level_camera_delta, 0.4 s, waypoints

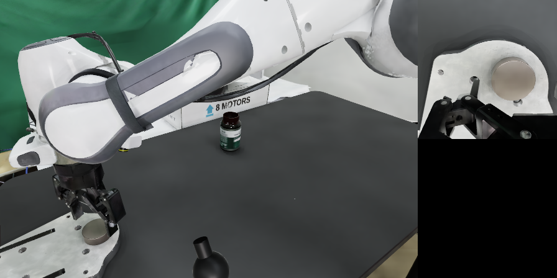R -223 421 403, 1 100 0, 89 -1 -45, 84. Camera 471, 0 49 87, 100 0 0

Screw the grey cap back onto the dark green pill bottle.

R499524500501500500499
